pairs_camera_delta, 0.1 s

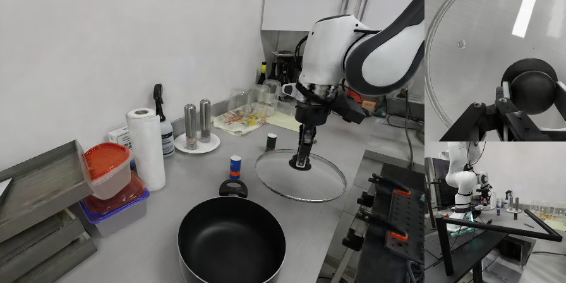R 245 48 605, 0 88 47, -36 43 -82, 46. Camera 523, 1 -88 -48

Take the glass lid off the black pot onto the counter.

position x=+13 y=+33 z=+30 rotation rx=+0.4 ry=-0.6 rz=-0.2 grip=-40
